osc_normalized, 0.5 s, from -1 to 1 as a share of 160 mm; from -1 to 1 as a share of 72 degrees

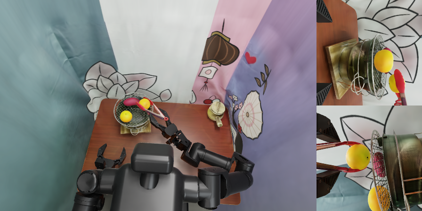R 435 14 257, 71 67 21, -70 69 18, 59. L 262 239 128, 95 -13 -27, -14 -99 -1, 108. Camera -111 -27 1261, 51 2 -86, 7 -100 2

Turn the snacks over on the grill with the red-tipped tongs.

[-0.003, -0.001, -0.192, -0.042, -0.115, 0.005, 0.11, 0.000, 0.000, 0.000, 0.000, 0.000, 0.000, -1.00]
